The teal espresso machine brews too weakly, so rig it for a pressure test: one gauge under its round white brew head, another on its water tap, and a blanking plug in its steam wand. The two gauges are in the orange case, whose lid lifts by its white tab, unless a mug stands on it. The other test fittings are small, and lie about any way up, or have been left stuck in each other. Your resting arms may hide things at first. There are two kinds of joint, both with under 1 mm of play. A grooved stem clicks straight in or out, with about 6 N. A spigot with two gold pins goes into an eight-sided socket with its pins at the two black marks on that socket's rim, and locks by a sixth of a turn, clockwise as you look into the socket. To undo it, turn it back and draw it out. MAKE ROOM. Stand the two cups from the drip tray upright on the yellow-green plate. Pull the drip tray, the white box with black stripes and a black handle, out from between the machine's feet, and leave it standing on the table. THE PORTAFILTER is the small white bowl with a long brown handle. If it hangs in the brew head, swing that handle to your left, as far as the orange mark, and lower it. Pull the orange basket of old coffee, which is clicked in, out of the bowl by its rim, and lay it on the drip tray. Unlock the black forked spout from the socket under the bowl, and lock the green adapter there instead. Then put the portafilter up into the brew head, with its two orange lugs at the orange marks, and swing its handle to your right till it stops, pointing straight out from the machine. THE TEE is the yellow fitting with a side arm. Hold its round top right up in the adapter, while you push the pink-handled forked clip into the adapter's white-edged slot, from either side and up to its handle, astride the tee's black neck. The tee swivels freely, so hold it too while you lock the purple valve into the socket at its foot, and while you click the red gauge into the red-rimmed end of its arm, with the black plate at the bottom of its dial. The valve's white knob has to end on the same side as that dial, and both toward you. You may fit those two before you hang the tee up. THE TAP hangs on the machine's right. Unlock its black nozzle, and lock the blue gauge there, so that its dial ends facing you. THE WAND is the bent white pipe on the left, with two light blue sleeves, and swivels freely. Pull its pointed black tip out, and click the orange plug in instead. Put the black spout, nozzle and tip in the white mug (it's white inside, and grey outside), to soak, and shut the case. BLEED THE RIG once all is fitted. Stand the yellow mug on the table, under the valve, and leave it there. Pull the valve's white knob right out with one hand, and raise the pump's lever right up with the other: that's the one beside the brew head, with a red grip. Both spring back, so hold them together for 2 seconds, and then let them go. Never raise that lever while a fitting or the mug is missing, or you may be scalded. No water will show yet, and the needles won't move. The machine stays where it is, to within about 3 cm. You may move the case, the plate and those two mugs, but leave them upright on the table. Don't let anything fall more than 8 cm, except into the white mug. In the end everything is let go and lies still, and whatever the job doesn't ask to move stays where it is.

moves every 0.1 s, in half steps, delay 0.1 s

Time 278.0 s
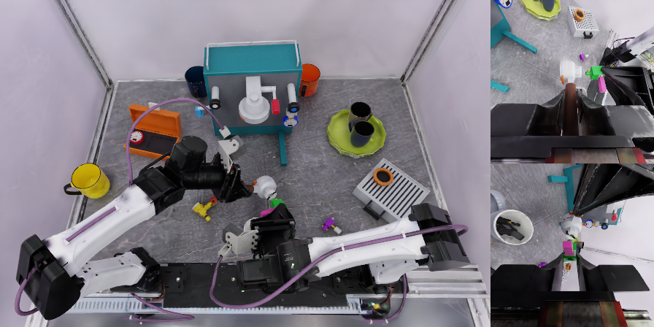C560 R515690325481540590511410542026 L499688337584549523542467416022

R496504504499502507490 L499504503
R496500502499502507490 L499504503
L499504503
L499504503
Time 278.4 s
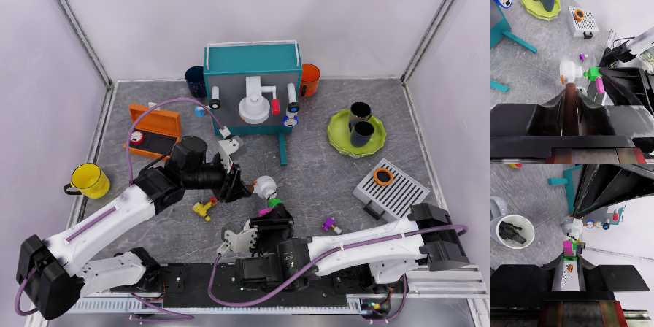C560 R514691325480540590514411543026 L499688337584549523542467416022

hold
hold
hold
hold
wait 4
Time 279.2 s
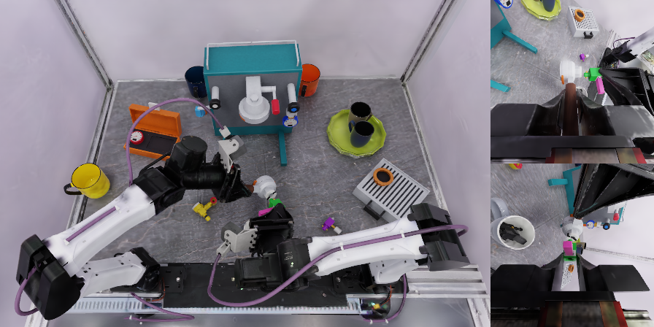C560 R514691325480540590515411543026 L499688338584549523542467416022

L500502496
L498500492
L496498488
L495498485499498498490
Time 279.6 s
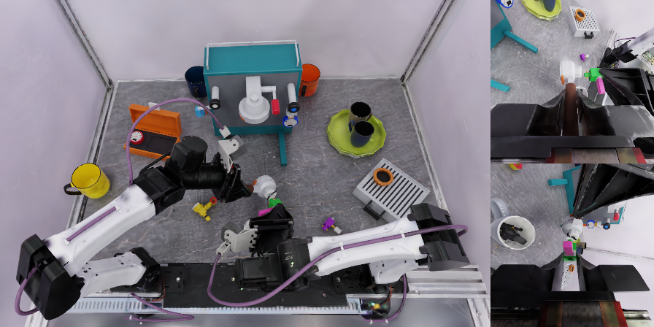C560 R514691325480540590515411543026 L499688338584549523543467416022

L495498485
L495498485
L496502488
L496504488
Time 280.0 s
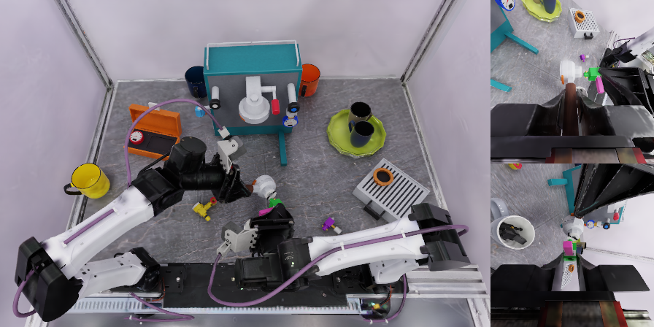C560 R514691325480540590515411543026 L499688337584548524543468415022

L496506488
L496506488
L497504490
L497500495
hold
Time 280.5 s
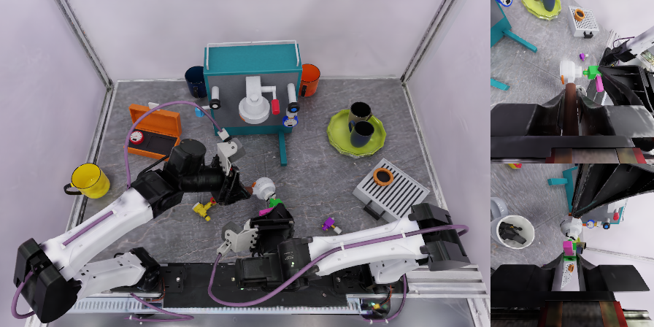C560 R514691325480540590515411543026 L498688336584549524543467416022

hold
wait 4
L503500496
L505498493
L508494489
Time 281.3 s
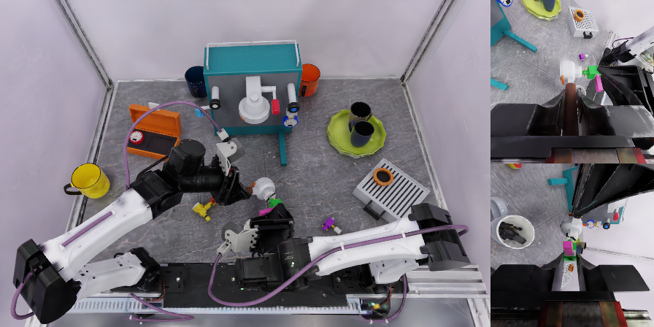C560 R514691325480540590515411543026 L498688336584548524543467416022

L508492489
L505492493
L502492499
L501492502
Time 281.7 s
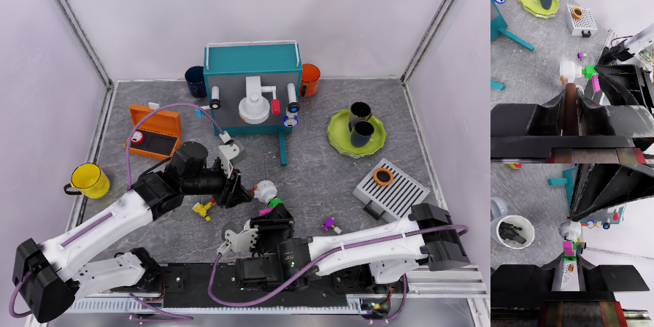C560 R514691325480540590515411543026 L499688334584549523543466416022

L502492504
L504492503
L503492501
L503492501
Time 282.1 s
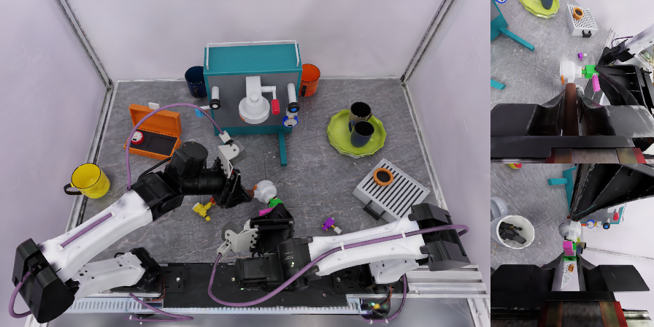C560 R514691325480540590515411543026 L499688334584549524543466416022

L502492504
L502492504
L503492501
L503492501
L503492501
L503492501
L501492502
L501494502
L501494502
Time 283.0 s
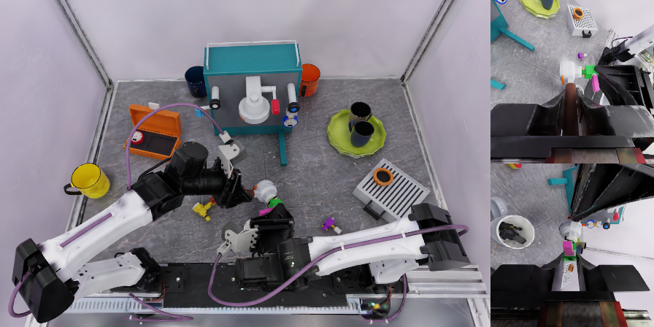C560 R514691325480540590515411543026 L499688334584549524543467416022

L501496502
L501496502
L502496504
L501496502
L501496502
L501496502
L503496501
L503496501
L503496501
L504494498504500500490
L504490496
L508488489
L508486485503502496490
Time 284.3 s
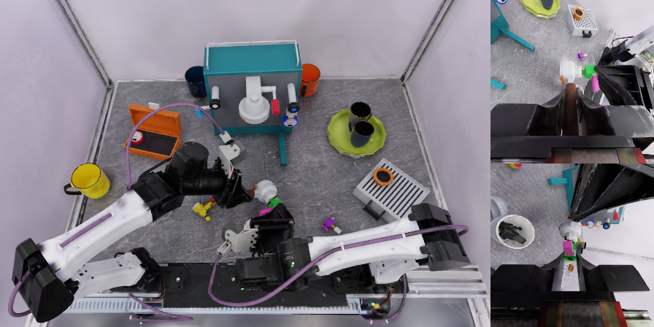C560 R515691325480540590515411543026 L499688334583550524544467416022

L508488485
L507488487500502496490
L509490487498502496490
L508490485
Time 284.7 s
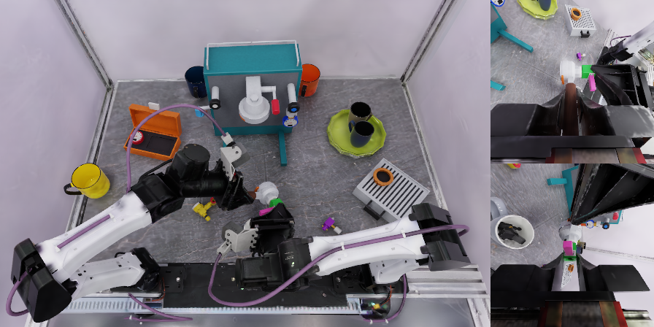C560 R515691325480539590515411542026 L500687332584549524543468415022

L507490487
L505490488
L506490490
L506490490498504496490
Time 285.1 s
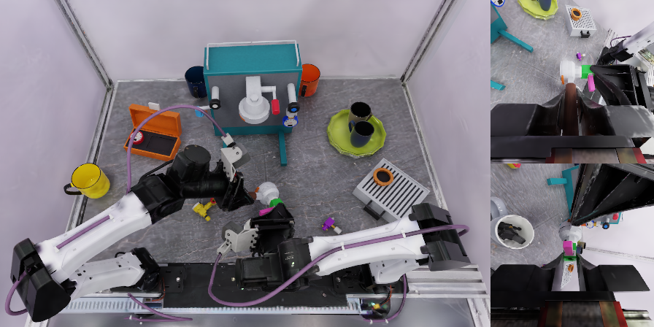C560 R515691325480539590515411542026 L500687332584549524543468416022

L506490490498504496490
L506490490498504496490
L506490490498504496490
L506490490500504496490
L506492490500504496490
L506492490500504496490
L506492490500504496490
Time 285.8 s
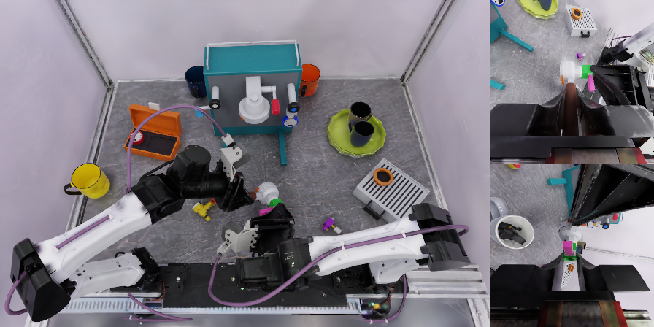C560 R515691325480539590515411542026 L500687332583550525544468416022

L504492491500504496490
L505492493500506496490
R498502501493504513490 L504494498501502497490
R496502500486510525490 L502498504502500499490
R496500500480514537490 L504498503
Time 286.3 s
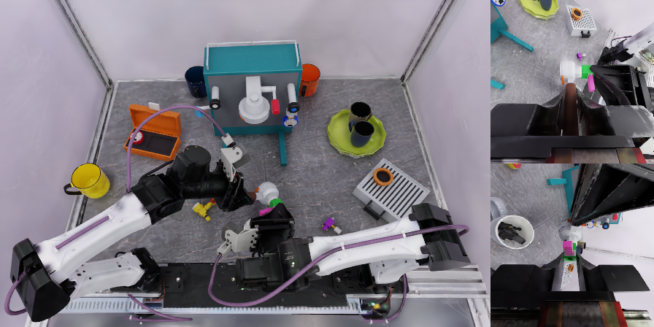C560 R515691325480539590516411543026 L500686332583550525544468416022

R496500500475516544490 L504498503
R494500501472518547490 L504498503
R494500501471518550490 L502498504
R492500502471518550490 L502498504
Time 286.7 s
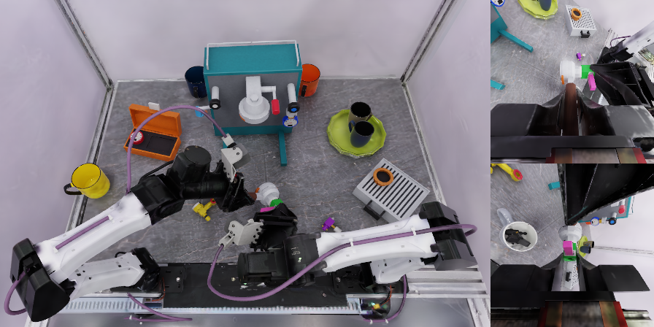C560 R515690325478543587532418548026 L501686331583550525544468416022

R492500502473518549490 L502498504
R492500502472518547490
R489502501472518547490
R489502501472518547490
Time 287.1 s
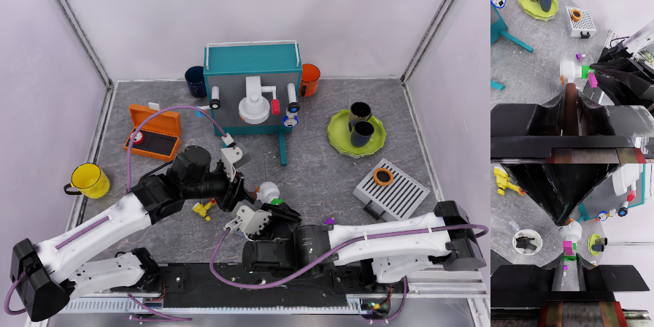C560 R515689325476548584551433553026 L501686331583549525544468416022

R489502501472516547490
R489502501474516547490
R491504500474516547490
R491506500474516547490 L500504500
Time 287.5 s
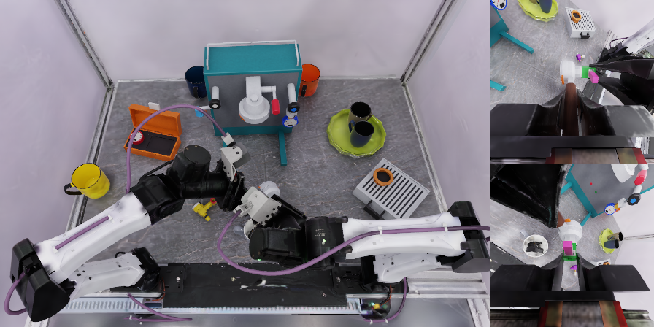C560 R516688326473552581565448556026 L501685332584549525544469416022

R491508500475516544490 L498506501
R491508500475516544490 L498506501
R494506501476516541490 L498506501
R496508502478516540490 L498506501
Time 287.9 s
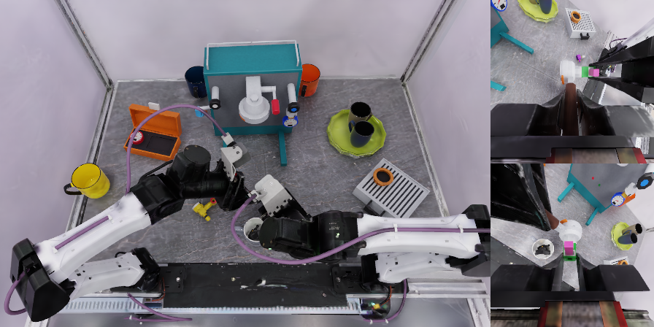C560 R516688326467555577578470554026 L501685332584548525544469416022

R496508502479514538490 L498506501
R496508502484510526490 L498506501
R496508500490508516490 L498506501
R495506503492508511490 L498506501
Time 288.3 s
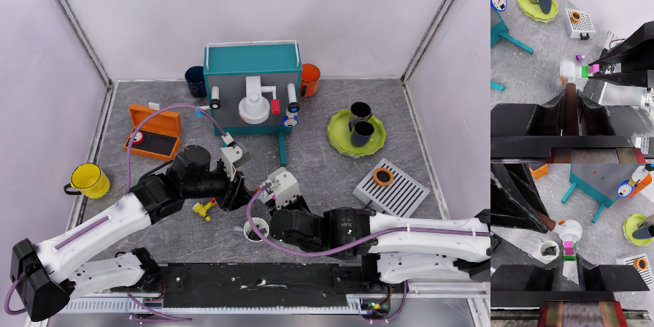C560 R516688326463556574584486553026 L501685332584548525544469416022

R495506503494506510490 L498506501
R496506504496506509490 L498506501
R496504504496506509490 L498506501
R496504504496506506490 L497504499
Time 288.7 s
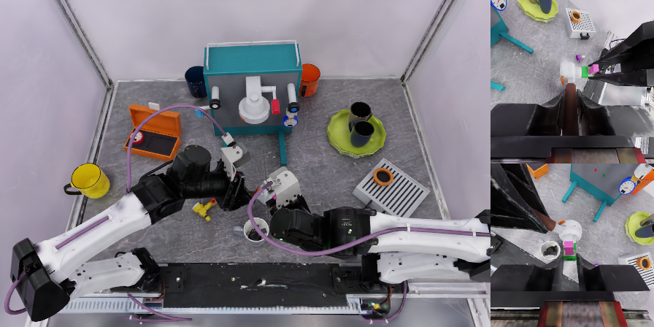C560 R516688326463556574584488552026 L501685332584548525544468416022

R496500504498504505490
R497500504
R497498504
R497498504
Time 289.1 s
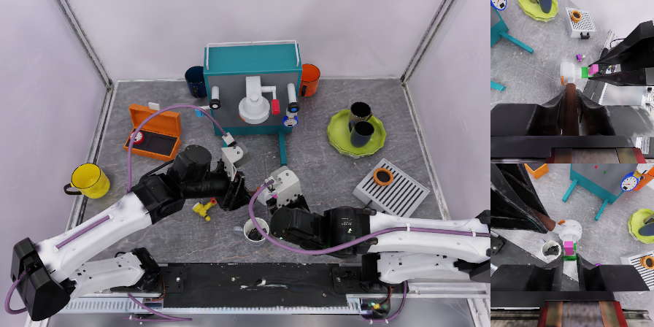C560 R516689326462557573585491551026 L501686332584549525544469416022

R497498504
R499496503
R499496503
R499496503
R499496503
R499496503
R499496503
R499496503
R499496503
hold
hold
L499504498
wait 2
L502500499
L503496501501500497490
R501498502502500499514 L503496501
R501498502502500499512 L503496501
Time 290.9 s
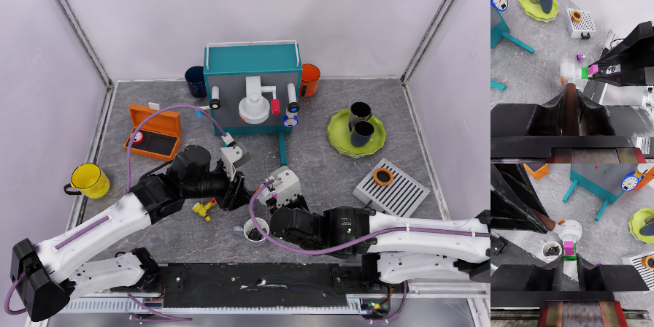C560 R516689326462557573586492551026 L501685332583549526544469416022

R501498502502500499511 L503496501
R502502495 L500502509
R504506491497496495500 L497510517500490504490
R504508489497496495500 L496512518501490506490
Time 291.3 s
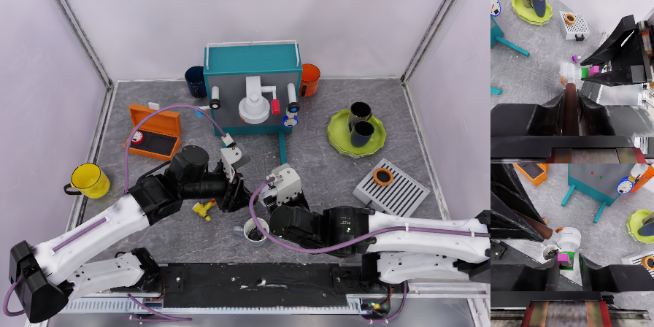C560 R515688328463554575587492548037 L502683330586546522539468414022

R504508489497496495500 L496514518501490506490
R504508491496496496500 L496512515501492506490
R504506491496496496500 L497512513500494504490
R501506493496496497500 L499508507
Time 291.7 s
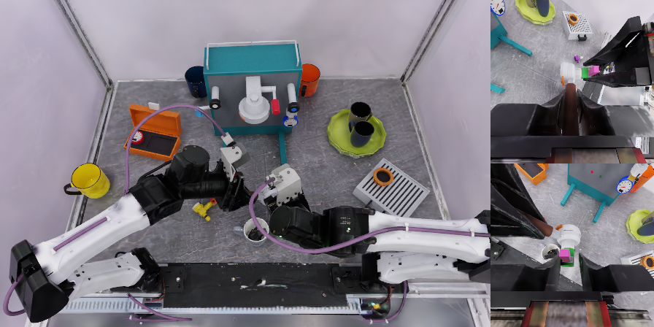C560 R516688328464555575587491548037 L501684331585547525542469415022

R499504494 L500502504
R497502495 L498500501
R497500495
R498500496
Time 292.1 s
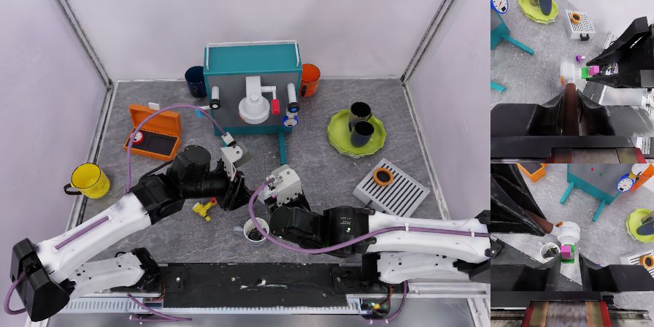C560 R516689327464556575587491549037 L501685332584548526544469415022

hold
hold
hold
hold
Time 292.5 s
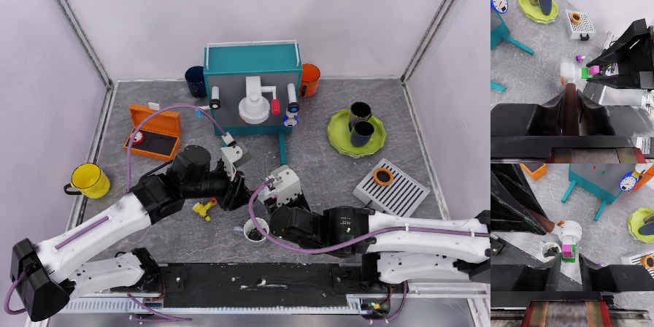C560 R516689327463557574586491550037 L501685332584548526544469415022

R516488483499502498500
R533478468500506496500
R529462459493500508500 L504494500504504498490
R521448465491500522500 L506490504510506497490
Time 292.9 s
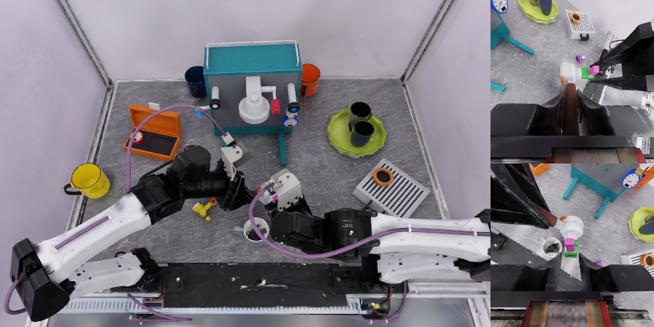C560 R517688323462558571584491553037 L501685332584548526544469415022

R516452510484500544500 L517484530533514495490
R508460538479496560500 L526480556559524493490
R510476564475498566500 L532482591586530493490
R505488564479494564500 L530492617604532497490
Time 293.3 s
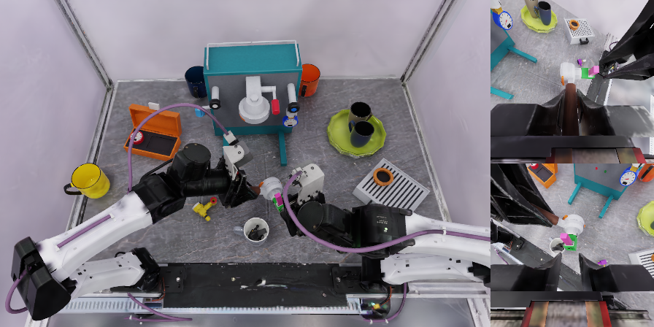C560 R523681325452555569586513549037 L503683336587542527538480410022

R492486555479488562500 L520498624613530502490
R487482554482484563500 L513494623618530504490
R486474556486484565500 L504486614621528504490
R488470557487484567500 L496480607622524506490
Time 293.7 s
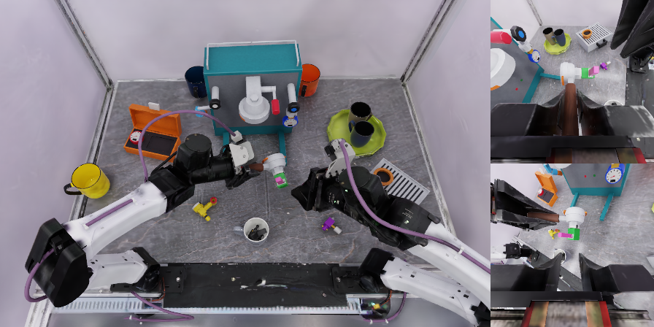C560 R529681337443547567582543538037 L505687354589531533527522406022

R493464562488486571500 L488480593614520510490
R497458571490488574500 L485480581608516511490
R505456578489490577500 L481482565593512512490
R510460582487492576500 L480486555582510512490
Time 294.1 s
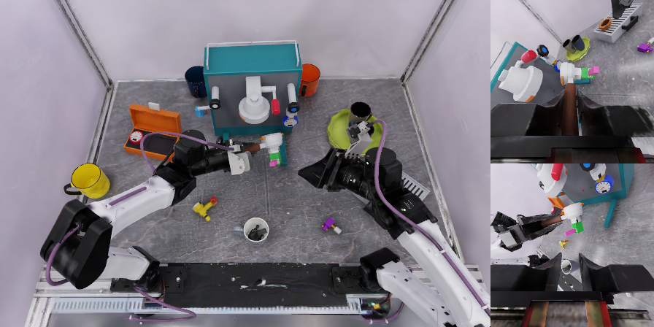C560 R534679349435535567567569529037 L503688369591518538518565426022

R516458581489494577500 L480488541571508512490
R522456580491496576500 L481490534564506511490
R526456574492498573500 L481494525556504510490
R528454573493500571500 L480496523550502511490
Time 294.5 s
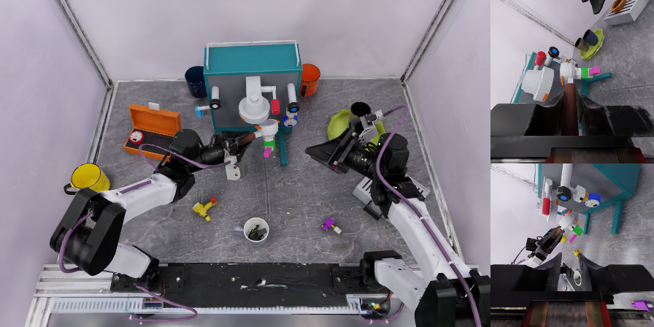C560 R540681364429521568541590514037 L500687376591510539512585449022

R528464569493500566500 L480496519546502511490
R530472563493500562500 L480496519543502510490
R526484552493502548500 L481500516541500511490
R523490538496502536500 L480504514538500510490
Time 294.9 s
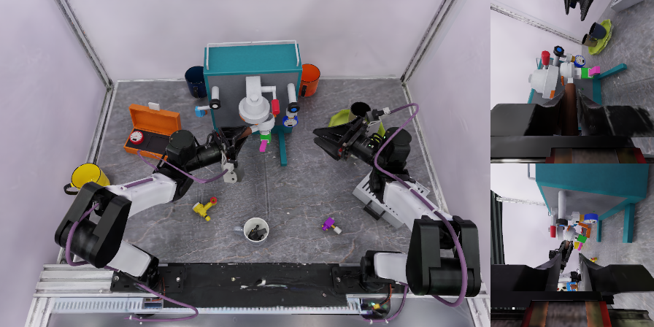C560 R545681377429507570512599501037 L497686379591506540509594467022

R513490516501500520500 L481504512538500510490
R509492504503498510500 L479502511538500510490
R505494497504498504500 L479502511538498510490
R505498497 L479502508538498510490
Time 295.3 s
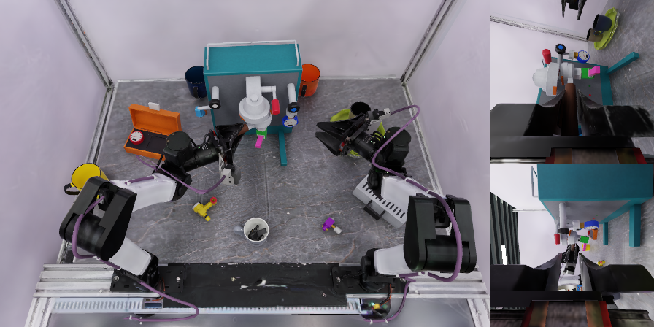C560 R546681381429503570501600498037 L495685382591502541505598483022

R505498497 L479508508530496510490
R505500497 L480514510523496511490
R505502497 L484512508515496508490
R505502497 L489512505510498506490
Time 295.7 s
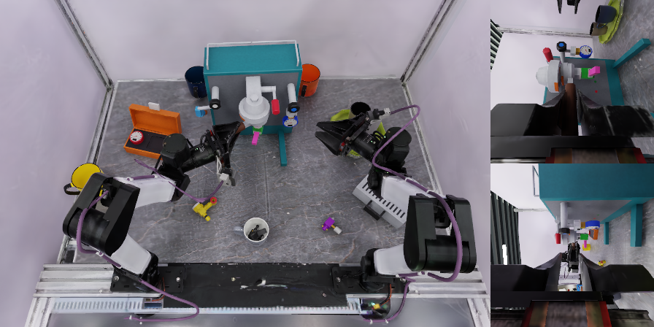C560 R546680381429502570501600498037 L493685383591500542502600496022

R504504498 L492514502504498504490
R502504499 L494514501
L494516501
L494516501
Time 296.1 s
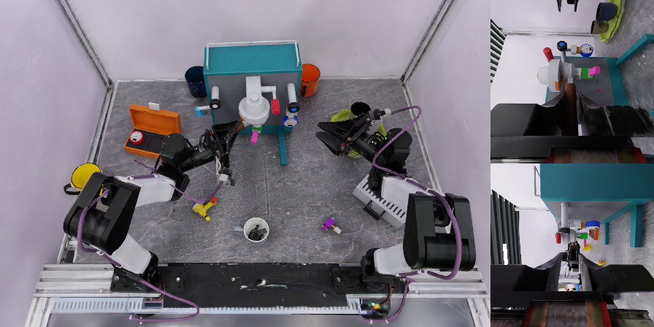C560 R547680381429500570500600500037 L492685383591499542501600499022

L494514501
L495510503
L496504502
hold
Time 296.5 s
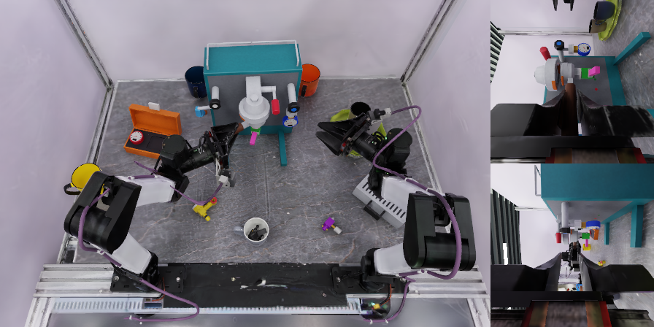C560 R547680381428500570500600500037 L492687383591500542500600499022

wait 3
L500492500500500496490
L499486498501500493490
L499488498499500494490
L499490498
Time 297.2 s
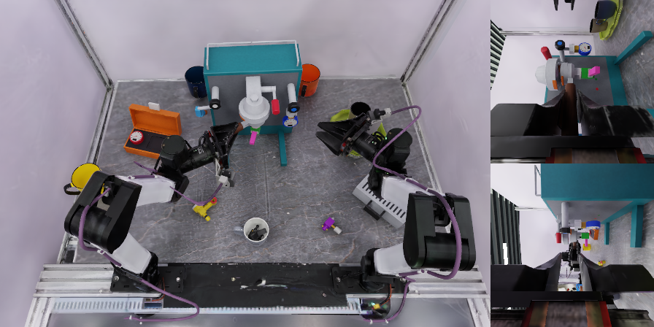C560 R547680381428500570500600500037 L491686383591499542501600501022

L500494500
L500496500
L500496500
L500496500
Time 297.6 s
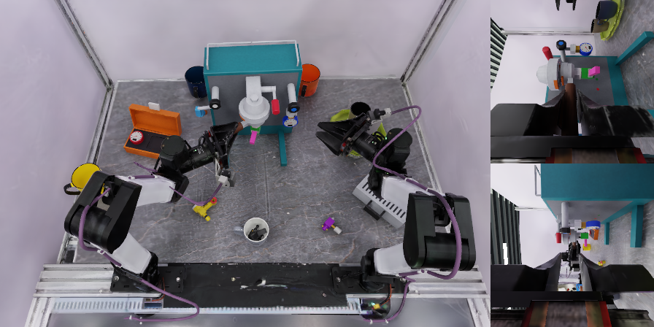C560 R547680381428500570500600500037 L491686383591498542502600501022

L500496500
L500496500
L500494500
L500494500
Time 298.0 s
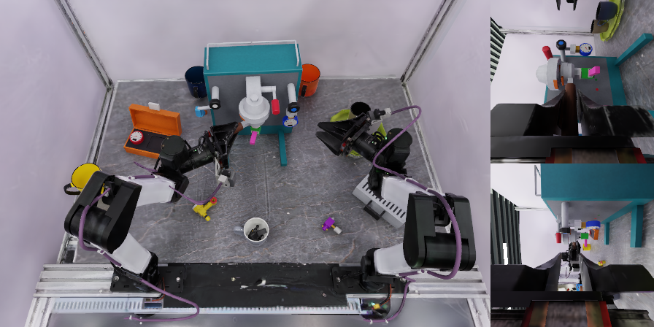C560 R547680381428500570500600500037 L491686383591498542502600499022

L500494500
L500494500
L500494500
L500494500
L500494500
L500494500
L500494500
L500494500
L500496500
L500494500
L500496500
L500496500
L500496500
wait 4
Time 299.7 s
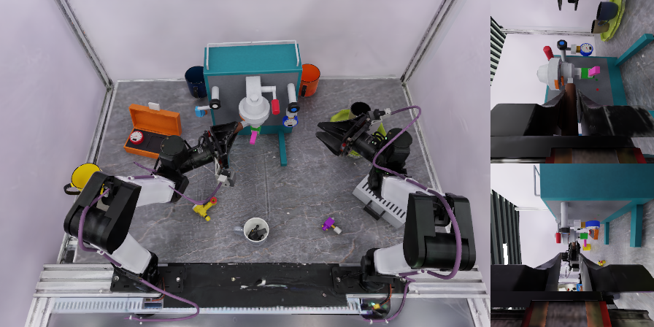C560 R547680381428500570500600499037 L491685383591498542503600499022

hold
L498498501
L498496501501500502490
L497492504
L499488503
L499486503
L502484504
L504480503503500501490
